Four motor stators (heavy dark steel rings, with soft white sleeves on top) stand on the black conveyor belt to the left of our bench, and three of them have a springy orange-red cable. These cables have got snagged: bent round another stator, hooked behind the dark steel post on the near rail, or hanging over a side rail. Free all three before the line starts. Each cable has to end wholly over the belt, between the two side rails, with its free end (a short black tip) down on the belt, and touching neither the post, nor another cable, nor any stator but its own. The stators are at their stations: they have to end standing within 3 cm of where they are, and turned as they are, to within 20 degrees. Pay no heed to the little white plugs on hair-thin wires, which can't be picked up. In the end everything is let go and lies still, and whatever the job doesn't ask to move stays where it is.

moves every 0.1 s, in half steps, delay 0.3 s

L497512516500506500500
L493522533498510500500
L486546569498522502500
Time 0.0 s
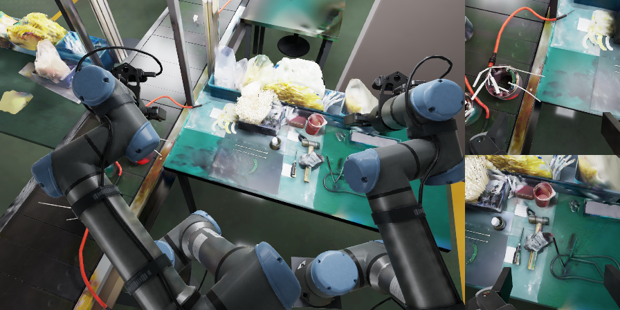C558 R598666378503587549600500493087 L438670388503588547600501493088

L481560592496530502500
L477576614496538502500
L476578618496540502500
L474578623496542504460
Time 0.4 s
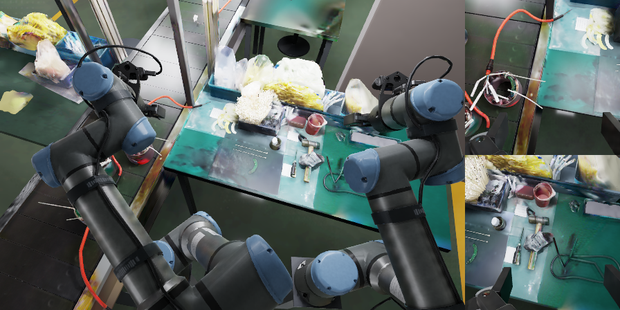C558 R598666378503587549600500493087 L437675396506589546599501484088

L474578623496542504460
L474578623496544502460
L474578623496544502472
L474580625496544502488
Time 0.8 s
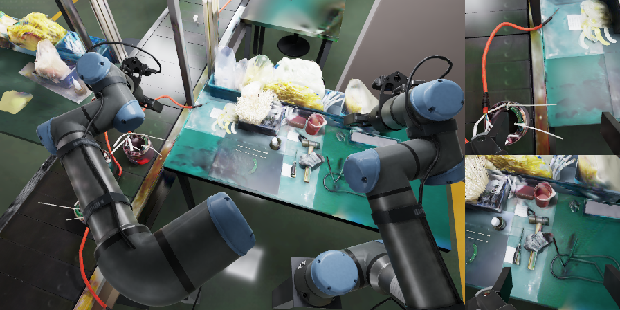C558 R598666378503587549600500493087 L432690417516590540591502460078

L474580623496542504495
L474580623496542504500
L474580623496542504500
L474582623494542502500
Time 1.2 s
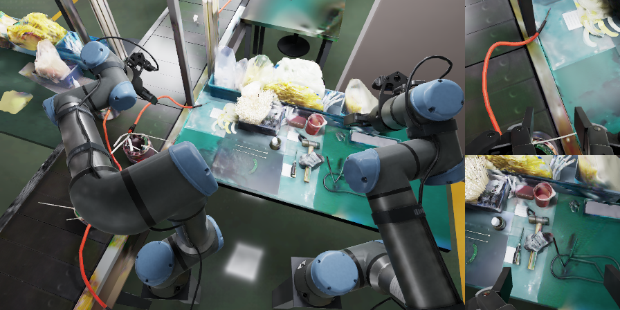C558 R598666378503587549600500493087 L427705440524592532577502436042

L474582621494542502500
L476582620496542502500
L476582618496542502500
L480578604496536502500
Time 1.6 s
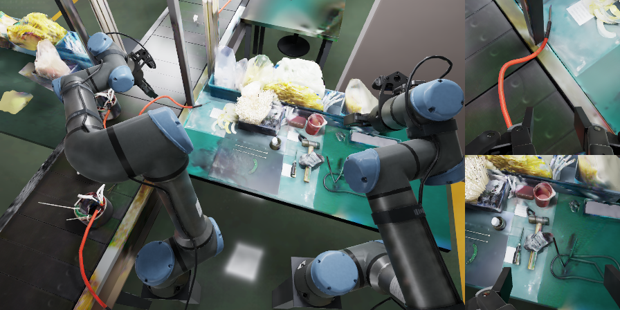C558 R598666378503587549600500493087 L422719462530593522557502418042

L487574587496528502500
L496556554498516502500
L501538532500510500500
L503516510
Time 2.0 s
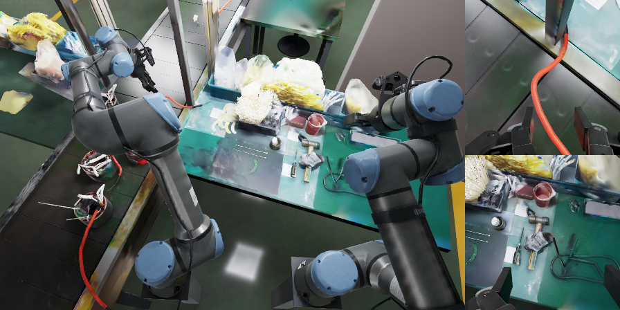C558 R598666378503587549600500493087 L418734483533594512535500406042

L500506506
hold
hold
L510526505
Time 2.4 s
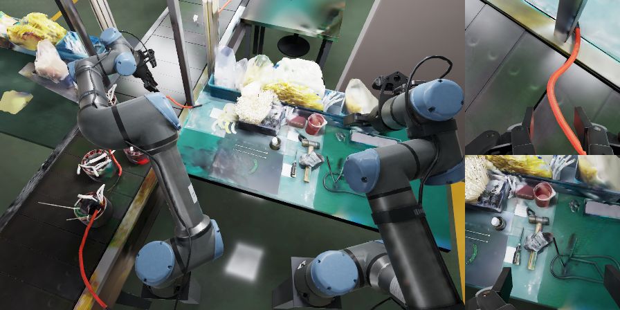C558 R598666378503587549600500493087 L418740489533594510529500404042

L521554508
L531578509
L533584509
L527568508
L518550505
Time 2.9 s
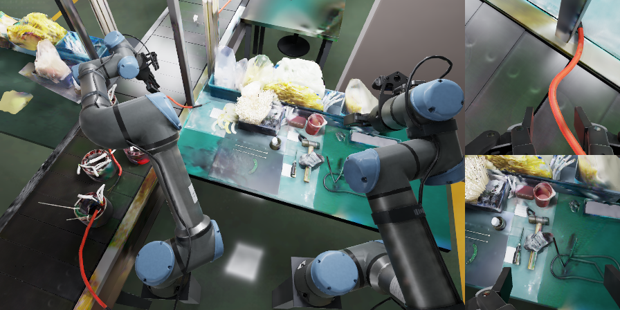C558 R598666378503587549600500493087 L420746490533594510529500404042

L508524501500500500460
L504512502498500500460
L502502500498500500460
L500502500500500500476
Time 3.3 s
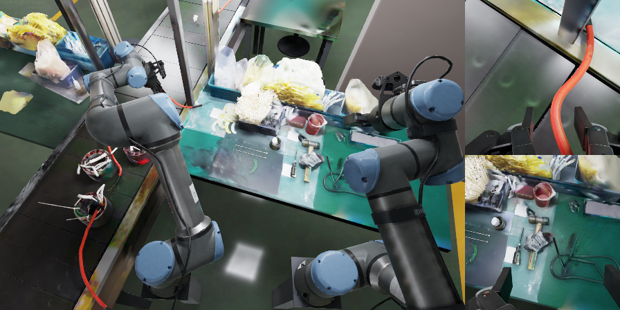C558 R598666378503587549600500493087 L424757491533594510529500404041

L500500500500500500486
L500498502500500500486
L500496502500500500486
hold
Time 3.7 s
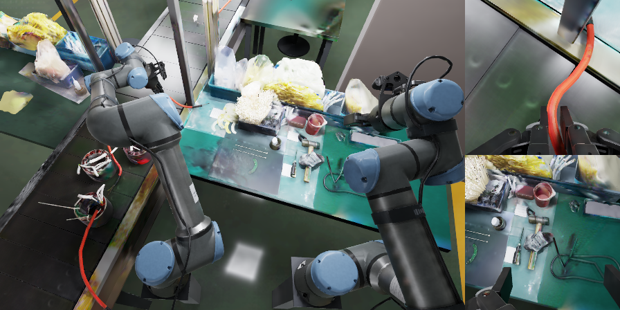C558 R598666378503587549600500493087 L424758491533594509529499404014

hold
L488482505496498504490
L479462512495496506490
L453428516491492513490
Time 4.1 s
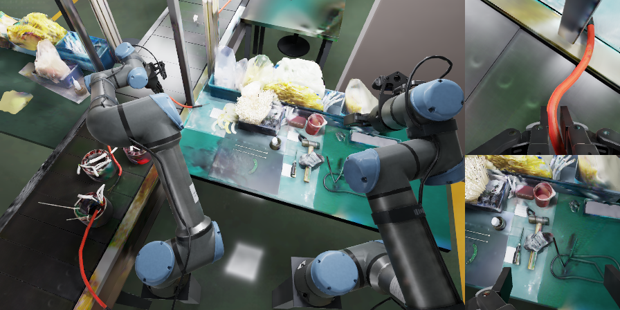C558 R598666378503587549600500493087 L424758491533594509529500404014

L439408513487490515490
L428400502490486519490
L427410494494482519490
L443442495506470522490
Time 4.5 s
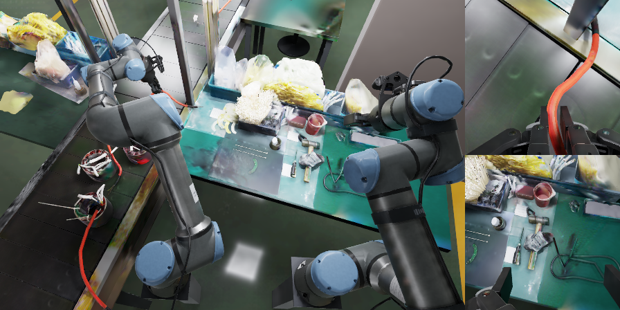C558 R598666378503587549600500493087 L419749493528596506532497405014

L454464506516460527490
L471488512523450530490
L477496516523446532490
L486514521530452526490
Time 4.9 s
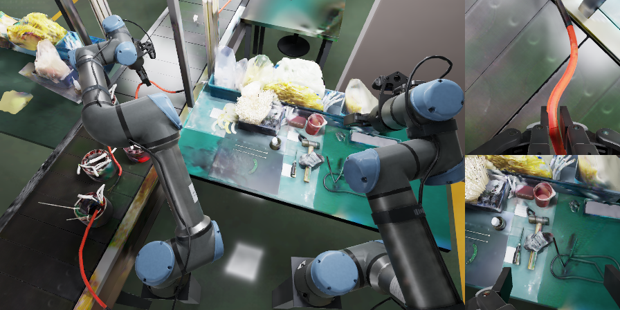C558 R598666378503587549600500493087 L407736493514599508546500411013

L492528527536460521490
L500554530547474512490
L507572532553480510490
L506572520539488507490
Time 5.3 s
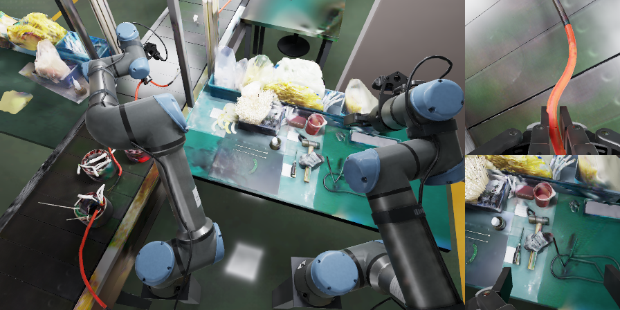C558 R598666378503587549600500493087 L403737496491596526569525432013

L501564512521490506490
L498542502500496504490
L500528500496498504490
L500510498494500502540
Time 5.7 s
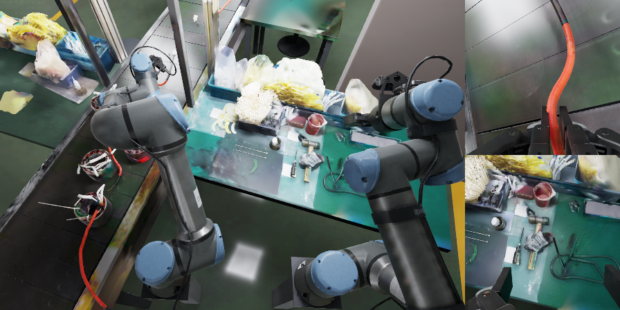C558 R598666378503587549600500493087 L404749501481585549574546450012

L500506500498500500540
L500502500498500500540
L498502500500500500533
L496502498500500500520
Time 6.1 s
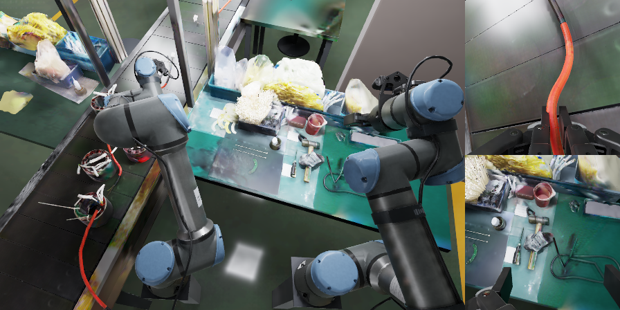C558 R598666378503587549600500493087 L404753501478585548574547451017

L500502500500500500507
hold
hold
hold
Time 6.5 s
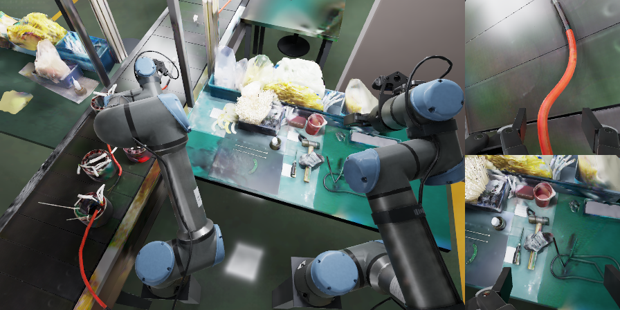C558 R598666378503587549600500493087 L404753501479585548574546451056

hold
L503480494
L505460486
L501432462496494496500
L493418442493488493500
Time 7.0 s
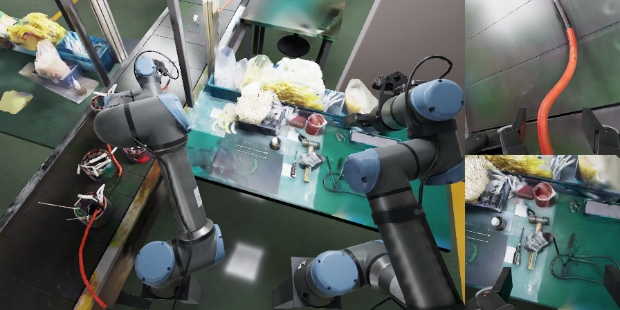C558 R598666378503587549600500493087 L404753501478585547574546451056

L467434412487472483500
L445460394482462477500
L428486378475452470486
L425492374473450468486
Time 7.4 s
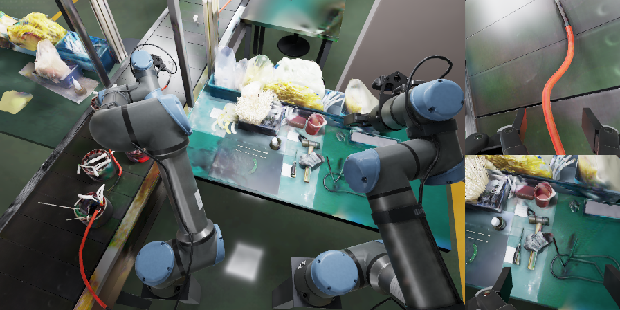C558 R598666378503587549600500493087 L404742494479588544578542453056

L421496370471448466487
L421496372471446468500
L421494374471446468500
L421494374473446468500
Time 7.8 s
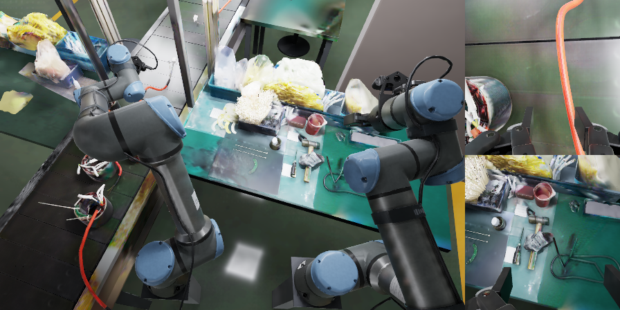C558 R598666378503587549600500493087 L391739472486596523594520474042

L423494374473448468500
L423496374473448468500
L435502389476456474500
L444512404480462478500
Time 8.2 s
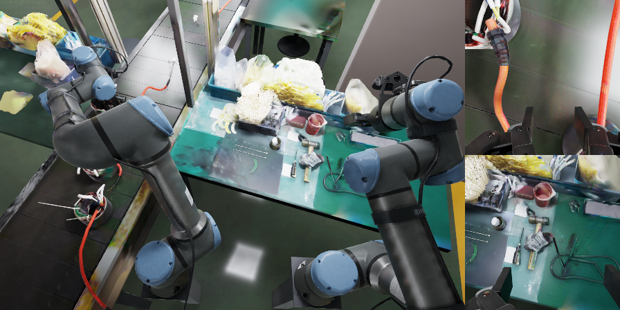C558 R598666378503587549600500493087 L377739448503600503600497506042

L469518440489476487500
L483518465493486491500
L497512488
L497504492
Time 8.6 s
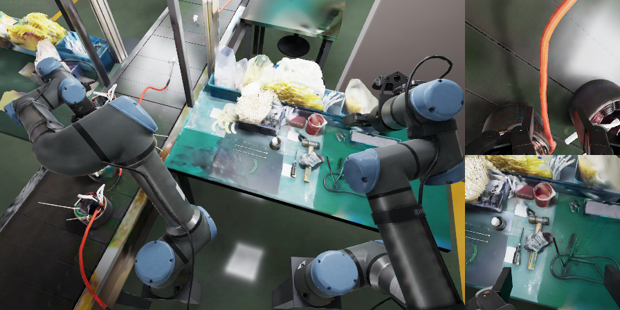C558 R598666378503587549600500493087 L366740429520598492593484534042

hold
hold
L506524496
L513550491
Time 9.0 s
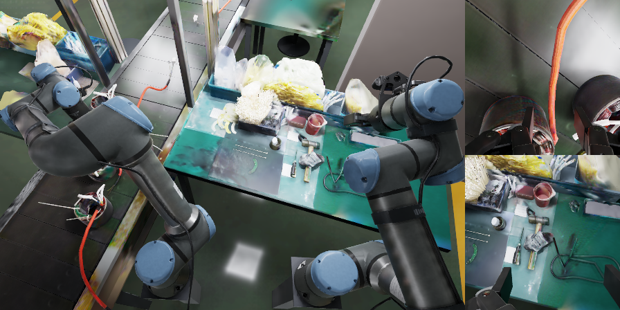C558 R598666378503587549600500493087 L365742426523597490591482538042

L521576486
L523584486
L519570490
L514550495
L508524499500500500460
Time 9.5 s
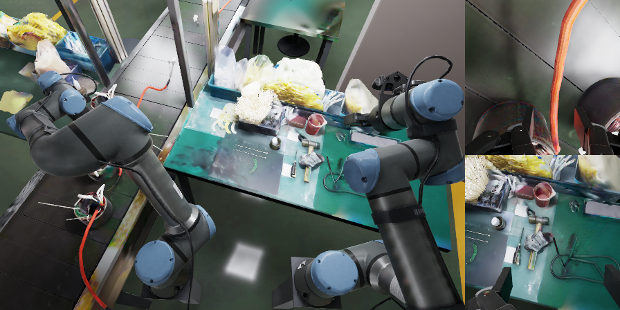C558 R598666378503587549600500493087 L367752424523597491591482538042

L504510500500500500460
L502502500500500500460
L502500500500500500476
L500500500500500500490
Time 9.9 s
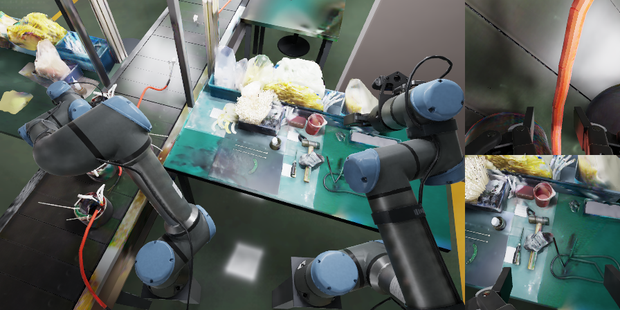C558 R598666378503587549600500493087 L369760423523597491591482538032

L500500500500500500490
L500500500500500500490
hold
L500490496492504495490
L499480492483506487490
L495462488466512477490
L493450487455514470490
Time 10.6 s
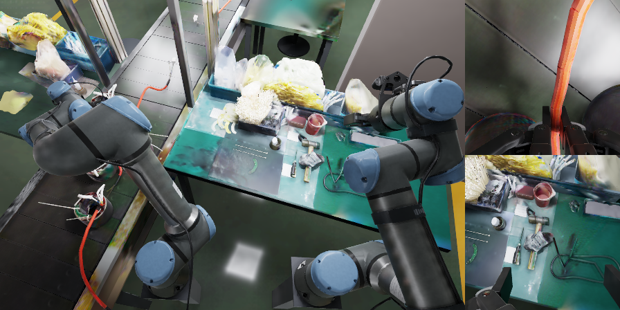C558 R598666378503587549600500493087 L370760423523597490591482538010

L489442489447518464490
L489442493447518464490
L482458495458524479490
L476472496469532494490
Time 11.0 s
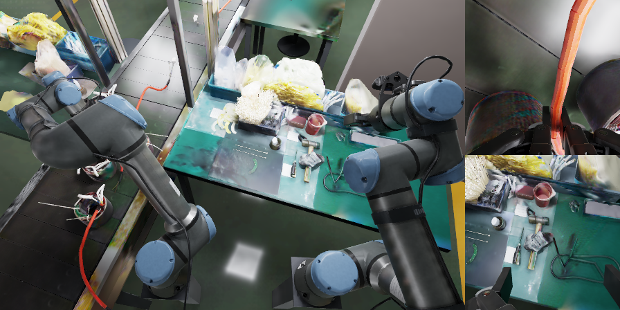C558 R598666378503587549600500493087 L369752421536587467590476536010

L465490495487544515490
L457500495496552528490
L454504498503556536490
L454498502503558538490
